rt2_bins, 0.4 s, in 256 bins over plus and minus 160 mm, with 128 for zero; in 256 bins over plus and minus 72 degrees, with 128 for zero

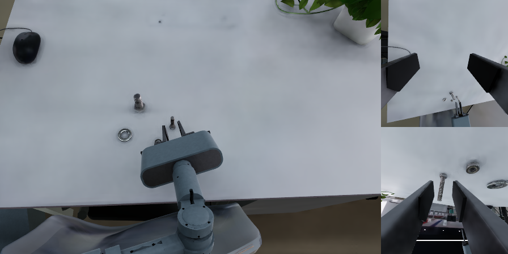R 664 -84 50, 14 73 -67, -99 7 -13, 31. L 463 419 226, 33 1 -94, 94 0 33, 88. Camera 583 -315 631, 20 35 -91, 93 -36 6

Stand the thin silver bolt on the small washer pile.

0 122 122 142 97 106 183 165 128 128 128 128 128 128 1
